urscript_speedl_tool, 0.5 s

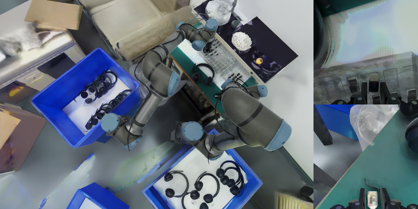R 467 1113 344, -54 82 17, 30 0 95, 25. L 390 1083 715, 16 99 6, -42 1 91, 22. Camera 1135, 0 97 24, 100 0 0

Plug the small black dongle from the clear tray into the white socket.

speedl(in_tool([-0.003, 0.000, 0.005, 0.00, 0.00, 0.00]), a=5) # right
rq_move(183) # right
speedl(in_tool([0.002, 0.000, 0.007, 0.00, 0.00, 0.00]), a=5) # left
rq_move(192) # left
